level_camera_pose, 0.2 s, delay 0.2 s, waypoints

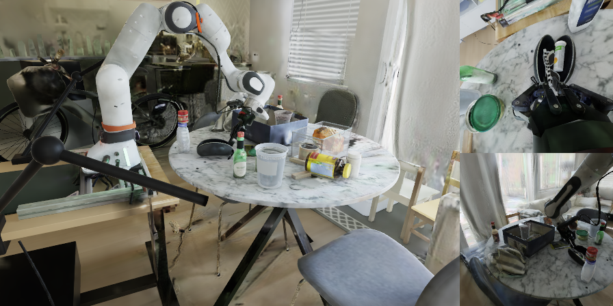R 5 446 1276, -51 78 -36, -26 26 93, 15. Camera 498, 0 36 93, 100 0 0
R501611569449578464474526593015

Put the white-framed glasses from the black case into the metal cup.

R500615569445576466475525594015
